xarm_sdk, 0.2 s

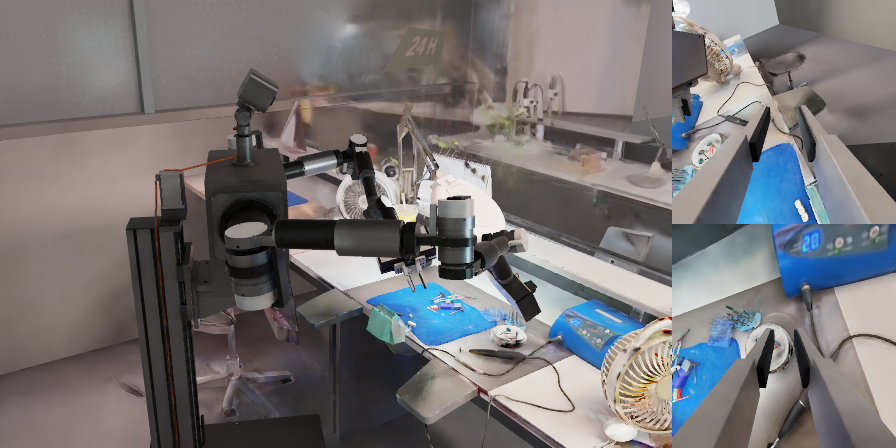R 734 -183 106, 52 33 -79, 21 -94 -25, 16. L 484 -96 159, 12 -88 -47, -97 0 -24, 24. Base. Camera 56 -1515 861, 14 93 -34, 99 -15 0
right.set_servo_cartesian([734.2, -182.6, 105.5, -162.5, -33.9, 2.7])
right.set_gripper_position(167)
left.set_servo_cartesian([484.0, -96.4, 159.5, -153.3, -58.3, -113.1])
left.set_gripper_position(247)
base.move(0.0, 0.0, 0.0)

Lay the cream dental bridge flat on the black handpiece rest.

right.set_servo_cartesian([734.3, -182.7, 105.6, -162.5, -33.9, 2.7])
right.set_gripper_position(169)
left.set_servo_cartesian([488.4, -85.3, 109.2, -174.2, -50.0, -84.3])
left.set_gripper_position(224)
